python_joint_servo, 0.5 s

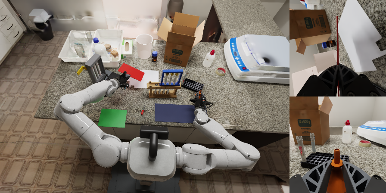R joints -64 -9 34 -116 73 -16 -44, 526 -355 93, 98 -13 -12, -13 -99 0, 17. L joints -40 -40 65 -99 -14 0 10, 609 201 147, 80 -44 -40, -27 33 -90, 3. Camera -166 30 1079, 54 3 -84, 8 -100 1
right.servo_j([-1.118, -0.155, 0.594, -2.026, 1.273, -0.273, -0.762])
right.gripper.move(0.017)
left.servo_j([-0.704, -0.703, 1.136, -1.720, -0.244, -0.003, 0.172])
left.gripper.move(0.003)

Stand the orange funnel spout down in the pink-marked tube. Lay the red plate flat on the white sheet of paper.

right.gripper.move(0.000)
left.servo_j([-0.474, -0.853, 0.960, -1.604, -0.497, 0.056, 0.225])
left.gripper.move(0.000)
